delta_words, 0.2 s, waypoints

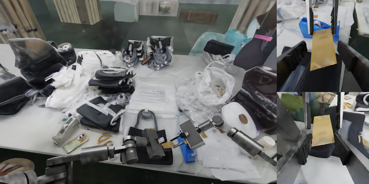R 227 812 396, -79 58 -20, -23 1 97, 38. L 183 815 386, 78 59 19, 24 0 -97, 57. Base. Camera 966, 0 68 73, 100 0 0

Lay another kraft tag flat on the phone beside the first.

R left 1 up 1 near 1 tipaway 0 close 11 L up 2 near 2 tipaway 0 close 25
